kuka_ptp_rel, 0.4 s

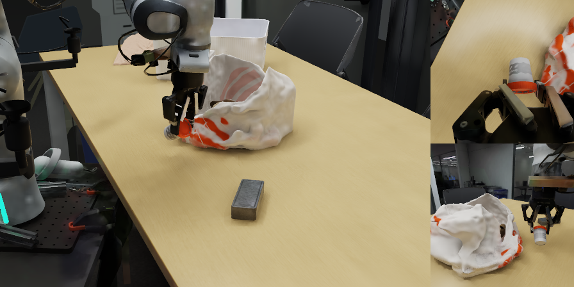R joints 24 -8 -1 -150 8 137 51, 363 176 78, -12 7 -99, 56 83 -1, 51. Camera 471 -1087 591, -2 92 -40, 100 2 0

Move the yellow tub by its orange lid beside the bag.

PTP_REL {A1 -5.26, A2 8.82, A3 -3.91, A4 7.66, A5 8.69, A6 -7.72, A7 -9.27}
GRIP(11.3)
